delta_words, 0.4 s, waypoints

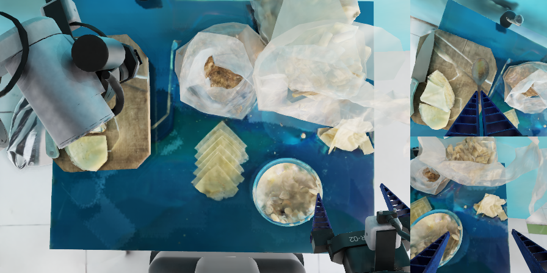R 212 777 -60, -13 58 80, 99 1 15, 103. L -175 732 136, -4 97 26, 91 -7 41, 6. Camera 870, -4 100 4, 100 4 0

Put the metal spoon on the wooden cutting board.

L left 84 down 28 away 20 tipaway 5 cw 8 tipleft 4 close 5
